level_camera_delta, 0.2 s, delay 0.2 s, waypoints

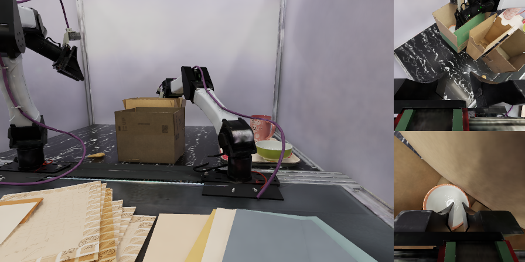R -204 189 1150, -50 59 63, 85 19 50, 20. L -464 -35 884, 64 48 60, 68 -1 -73, 60. Camera 250, 0 20 98, 100 0 0

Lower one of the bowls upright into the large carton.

R508472498496504500502 L499501500499501500501
